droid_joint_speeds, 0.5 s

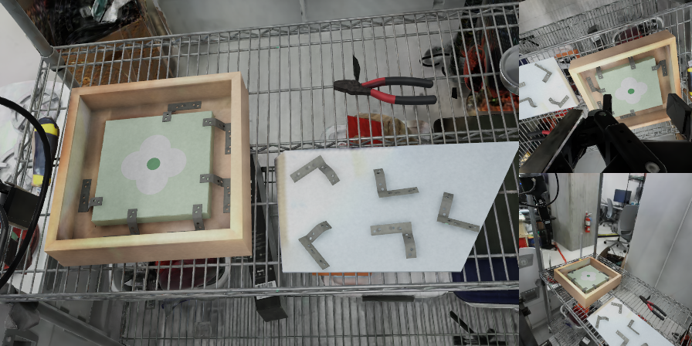R joints 0 -17 15 -132 0 127 28, 496 131 407, 20 -2 -98, 22 98 3, 58. Camera 295 -207 866, 44 17 -88, 6 -98 -16

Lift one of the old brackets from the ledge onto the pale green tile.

[-0.04, 0.37, 0.11, 0.12, -0.16, 0.14, 0.63, 0.44]
